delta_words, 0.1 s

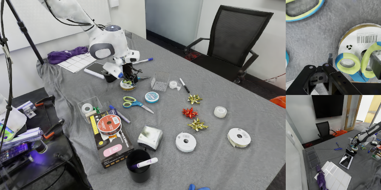R -101 574 741, 13 99 10, -64 0 77, 66. Camera 610, -4 67 74, 100 5 0

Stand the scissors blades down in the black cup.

R right 2 down 1 away 1 tipright 1 open 1
